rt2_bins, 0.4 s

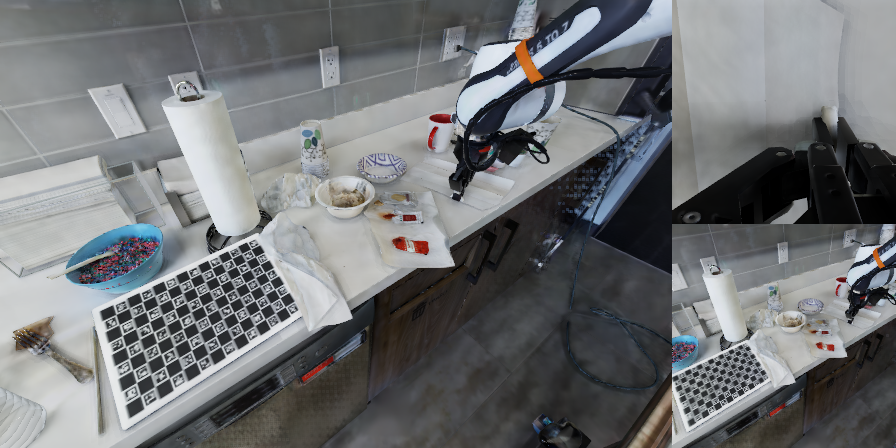R 604 -109 17, 1 1 -100, -26 96 1, 9. Camera 247 466 450, 67 -37 -65, -52 -85 -5

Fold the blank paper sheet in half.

0 139 101 175 139 131 128 254
